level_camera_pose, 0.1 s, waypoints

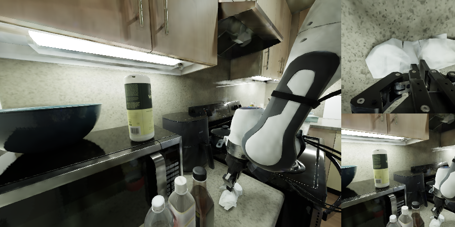R 233 387 402, -9 99 13, -80 1 -59, 10. Camera 420, -1 15 99, 100 5 0
R558597350491599513420501441010

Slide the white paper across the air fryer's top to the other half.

R558596350491599514419501441000
